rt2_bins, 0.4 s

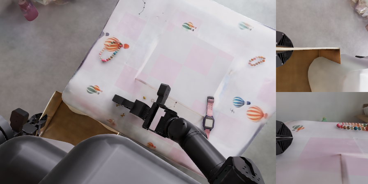R 232 165 15, 1 92 -39, 2 -39 -92, 0. L 29 407 -61, 57 0 -82, 0 -100 0, 3. Camera 150 25 981, 15 8 -99, 46 -89 0

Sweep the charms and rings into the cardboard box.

0 99 127 128 128 129 141 255 128 128 128 128 128 128 255
